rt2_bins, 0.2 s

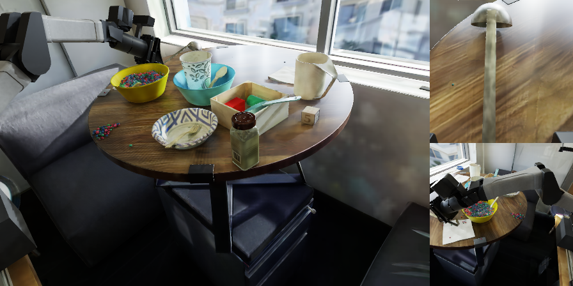R 636 245 13, 82 3 -57, 7 -100 5, 30. Camera 157 -583 367, 51 61 -61, 71 -69 -11

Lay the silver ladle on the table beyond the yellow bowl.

0 127 127 133 126 128 129 152
